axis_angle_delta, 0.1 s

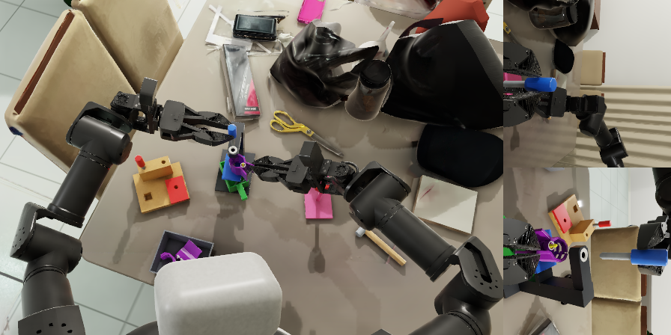R 513 -37 138, 29 86 -42, 95 -32 1, 4. L 537 27 269, -8 -99 -14, -100 8 0, 19. Camera 32 -48 1164, 42 2 -91, 7 -100 1

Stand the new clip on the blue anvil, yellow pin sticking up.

right position: 0.6 0.5 0.0; rotation: -0.81 -0.47 -0.35 0.3; gripper: 0.0
left position: 0.0 0.0 0.0; rotation: -0.79 -0.36 0.50 0.1; gripper: 0.0
